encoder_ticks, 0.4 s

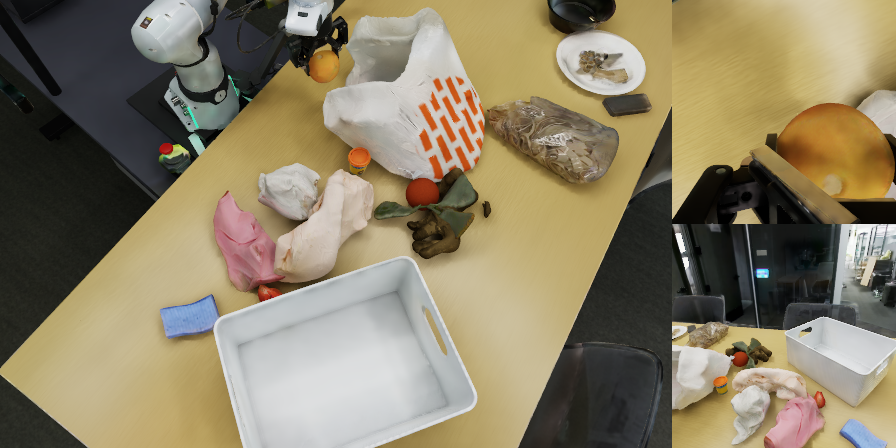R joints 10 -50 23 -166 22 121 33, 258 171 125, 4 8 -100, 32 94 9, 74. Camera 859 -461 1012, -30 34 -89, 75 66 0
2163,1479,2311,159,2304,3427,2428,74

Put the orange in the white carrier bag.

2140,1634,2326,163,2315,3633,2423,34
